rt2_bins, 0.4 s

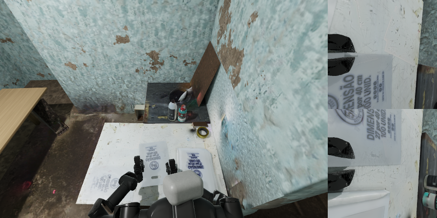R 468 5 22, 76 8 -65, 11 -99 1, 24. L 503 278 23, 76 8 -64, 10 -99 -1, 9. Camera -59 78 1353, 67 -3 -75, -5 -100 0

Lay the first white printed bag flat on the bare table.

0 128 128 147 128 128 128 187 128 128 128 128 128 128 255
